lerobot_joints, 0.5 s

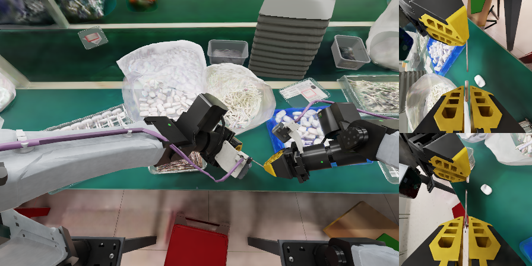R joints 1 81 42 -49 -51 -39, 211 -179 97, 1 78 -63, 67 -48 -57, 4. L joints -50 107 66 -7 22 77, 256 -98 94, 11 -73 -68, -65 46 -60, 5. Camera 61 -5 546, 48 2 -88, 1 -100 -2
{"right_j1.pos": 1.1, "right_j2.pos": 80.9, "right_j3.pos": 42.2, "right_j4.pos": -49.1, "right_j5.pos": -50.7, "right_j6.pos": -39.3, "right_grip.pos": 4, "left_j1.pos": -50.3, "left_j2.pos": 106.9, "left_j3.pos": 66.3, "left_j4.pos": -6.5, "left_j5.pos": 22.3, "left_j6.pos": 77.2, "left_grip.pos": 5}

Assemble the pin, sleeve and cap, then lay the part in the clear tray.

{"right_j1.pos": 2.4, "right_j2.pos": 80.9, "right_j3.pos": 42.5, "right_j4.pos": -48.1, "right_j5.pos": -50.5, "right_j6.pos": -37.2, "right_grip.pos": 0, "left_j1.pos": -50.8, "left_j2.pos": 107.2, "left_j3.pos": 66.3, "left_j4.pos": -6.2, "left_j5.pos": 22.5, "left_j6.pos": 76.9, "left_grip.pos": 0}
